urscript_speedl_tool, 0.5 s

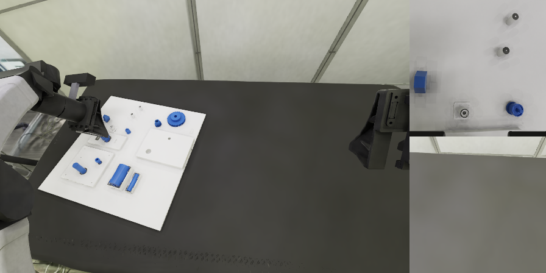R 261 288 165, 2 65 76, 100 0 -3, 73. L -346 486 356, 33 88 35, 93 -24 -27, 10. Camera 526, -5 82 57, 100 6 0

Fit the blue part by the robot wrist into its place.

speedl(in_tool([0.000, 0.000, 0.000, 0.00, 0.00, 0.00]), a=5) # right
rq_move(2) # right
speedl(in_tool([0.001, 0.001, 0.000, 0.00, 0.00, 0.00]), a=5) # left
rq_move(255) # left
